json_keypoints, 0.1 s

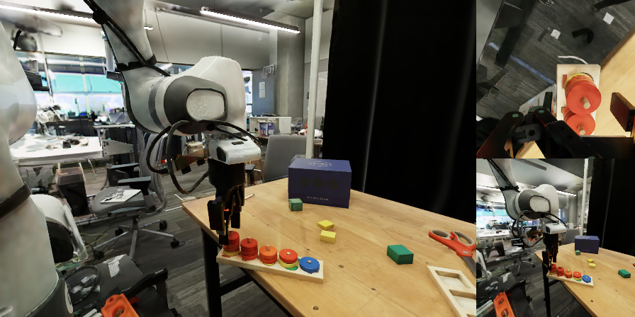R 345 57 61, 1 0 -100, 87 50 1, 59. Camera 62 -307 319, 63 74 -21, 76 -65 -2
{"arm": {"points": [343.9, 56.0, 180.6, 310.2, 36.7, 60.3, 379.0, 76.4, 60.9]}}

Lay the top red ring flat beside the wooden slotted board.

{"arm": {"points": [344.2, 56.1, 180.4, 311.8, 37.7, 60.1, 377.8, 75.7, 60.7]}}
